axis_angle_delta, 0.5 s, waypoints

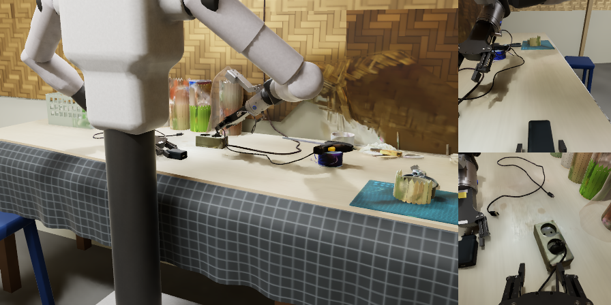R 443 -45 90, 19 80 -57, 97 -24 0, 47. L 302 82 18, -5 -94 -35, -100 5 1, 56. Camera -920 -738 408, 87 43 -26, 44 -90 0

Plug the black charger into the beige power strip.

right position: 0.0 0.0 0.0; rotation: 0.22 -0.66 0.72 0.1; gripper: 4.8
left position: -0.1 -0.3 0.1; rotation: 1.00 -0.03 0.04 7.1; gripper: 5.6
